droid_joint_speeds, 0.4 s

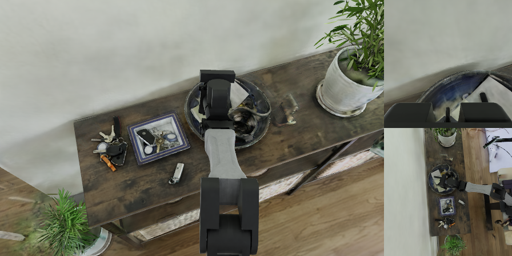R joints -20 136 103 8 -5 3, 616 -206 58, 87 -22 -43, -29 -95 -8, 5. Camera 152 3 757, 47 -16 -87, -32 -95 0

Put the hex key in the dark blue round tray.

[0.00, 0.03, 0.02, -0.01, -0.02, -0.01, 1.00]
